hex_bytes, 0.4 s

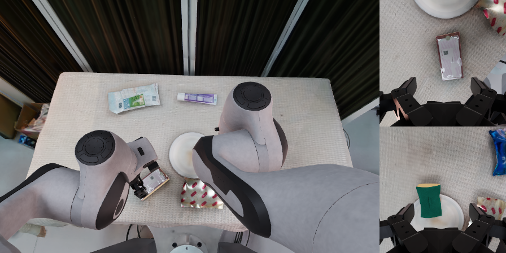R 108 700 214, -1 100 1, 16 1 -99, 85. L -173 717 119, -1 100 1, 52 1 -85, 85. Camera 846, -1 93 37, 100 1 0

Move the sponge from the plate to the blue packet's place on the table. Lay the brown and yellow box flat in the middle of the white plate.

7807678E480A8007D10008668608DC8057F7746003
